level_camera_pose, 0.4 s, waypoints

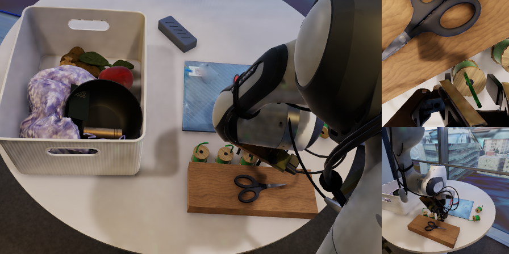R 247 820 482, -1 100 0, -86 0 51, 47. Camera 847, 10 83 55, 99 -13 0
R562705370499600500414500551047

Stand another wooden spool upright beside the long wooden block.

R563691371500600501415500552048
